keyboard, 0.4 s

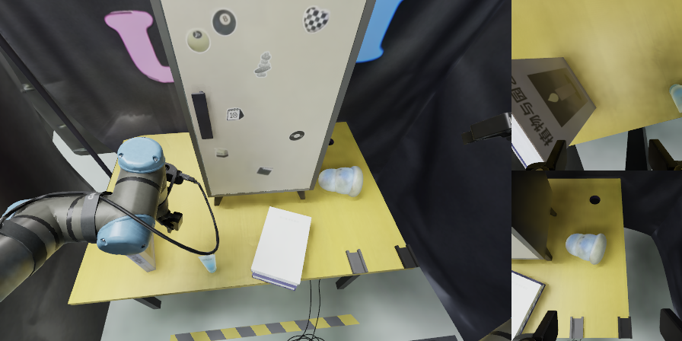R 453 343 349, -5 88 47, 99 0 11, 88. L -271 627 298, -21 98 4, 95 21 -25, 73. Camera 915, 0 79 61, 100 0 0

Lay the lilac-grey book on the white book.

L> a72 r17 w17 q18 l7 x1
